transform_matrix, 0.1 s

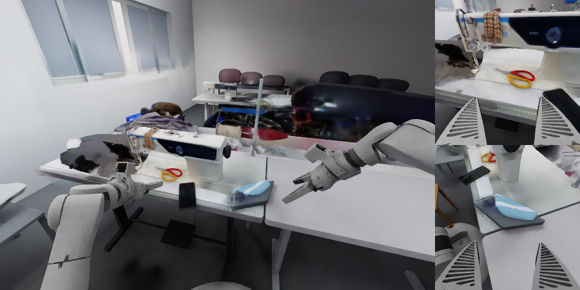R 398 -263 109, 34 46 -82, 80 -60 0, 119. L 471 328 83, 85 -3 -53, -4 -100 0, 119. Base. Camera -123 24 581, 89 0 -46, 0 -100 0
right matrix: 0.494 0.798 0.345 0.398 0.652 -0.602 0.461 -0.263 0.576 -0.003 -0.818 0.109; gripper: 0.119
left matrix: 0.532 -0.039 0.846 0.471 -0.023 -0.999 -0.032 0.328 0.846 -0.002 -0.533 0.083; gripper: 0.119
base: 0.000 0.000 0.000

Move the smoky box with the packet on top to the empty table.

right matrix: 0.494 0.798 0.346 0.398 0.652 -0.603 0.460 -0.263 0.576 -0.002 -0.818 0.109
left matrix: 0.531 -0.041 0.846 0.471 -0.022 -0.999 -0.034 0.328 0.847 -0.001 -0.531 0.083; gripper: 0.120
base: 0.009 -0.004 0.007
